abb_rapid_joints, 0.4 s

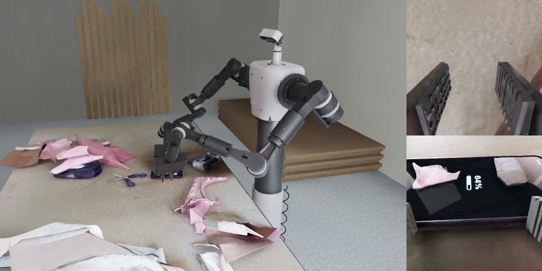R joints -58 58 44 -79 90 50 -63, 559 -152 25, 24 78 -58, 96 -29 0, 80. L joints -135 -84 139 -76 -54 81 37, 634 146 115, 5 -46 -88, -99 -11 0, 35. Camera 985 1618 874, -32 -88 -34, -94 34 0
T_ROB_R: MoveAbsJ [-58.2,58.4,44.0,-78.8,90.5,49.5,-62.7], vmax, fine, tool0;
T_ROB_R: g_MoveTo 79.8;
T_ROB_L: MoveAbsJ [-135.3,-83.6,138.5,-76.1,-53.9,81.1,37.4], vmax, fine, tool0;
T_ROB_L: g_MoveTo 34.5;

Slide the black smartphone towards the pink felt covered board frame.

T_ROB_R: MoveAbsJ [-58.9,58.4,43.2,-81.2,87.0,46.2,-57.4], vmax, fine, tool0;
T_ROB_R: g_MoveTo 80.0;
T_ROB_L: MoveAbsJ [-135.2,-83.6,138.3,-75.6,-54.2,80.9,38.0], vmax, fine, tool0;
T_ROB_L: g_MoveTo 34.0;
